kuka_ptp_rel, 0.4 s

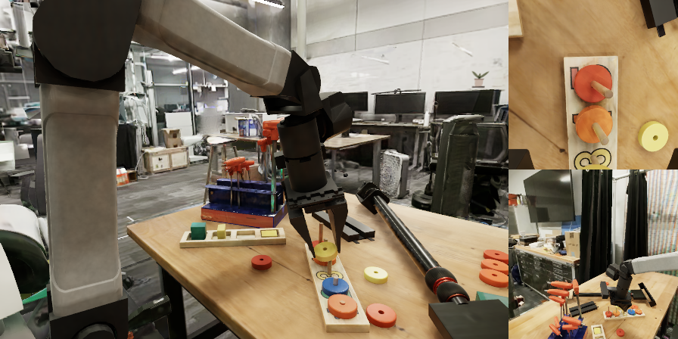R joints -3 96 76 -55 1 -51, 334 -54 59, 26 -3 -96, 71 -67 22, 32. Camera -9 -309 277, 62 76 -22, 77 -64 -3

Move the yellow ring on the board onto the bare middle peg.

PTP_REL {A1 0.05, A2 0.21, A3 -0.05, A4 0.19, A5 0.10, A6 0.24}
GRIP(0.0)
